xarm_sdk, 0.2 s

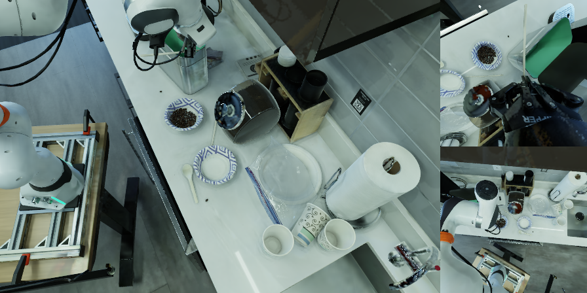R 500 318 282, 1 33 -94, 10 94 33, 3. Camera 544 -410 988, 3 46 -89, 100 -6 0
arm.set_servo_cartesian([500.1, 318.2, 281.8, 160.6, -1.4, 174.3])
arm.set_gripper_position(34)

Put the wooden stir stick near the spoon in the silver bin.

arm.set_servo_cartesian([505.2, 346.8, 305.4, 158.2, -1.6, 159.3])
arm.set_gripper_position(0)
